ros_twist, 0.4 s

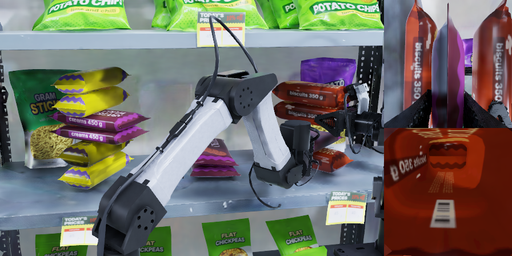R 459 -323 152, 80 60 -1, 60 -80 0, 84. L 431 -243 81, 88 -47 -3, 2 -3 100, 34. Camera -570 212 396, 96 -16 -24, -16 -99 0

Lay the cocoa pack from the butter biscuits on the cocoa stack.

right_twist: {linear: {x: -0.002, y: 0.003, z: 0.005}, angular: {x: -0.02, y: -0.02, z: 0.01}}
right_gripper: {position: 0.043}
left_twist: {linear: {x: -0.067, y: 0.115, z: 0.001}, angular: {x: -0.05, y: -0.01, z: 0.25}}
left_gripper: {position: 0.000}
